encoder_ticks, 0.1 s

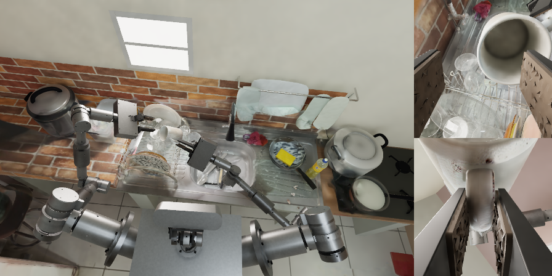R joints 119 -98 -121 -83 147 26 14, 411 97 377, 28 92 28, -57 39 -72, 13. L joints 46 94 -102 -118 -57 107 29, 453 224 451, 30 -72 -63, -95 -21 -21, 47. Camera -124 -40 1328, 51 1 -86, 6 -100 3
3405,933,674,1105,3717,2347,2208,13,2572,3118,887,700,1398,3265,2375,47

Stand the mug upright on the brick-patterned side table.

3429,935,662,1092,3709,2324,2230,0,2572,3118,887,700,1397,3265,2375,46
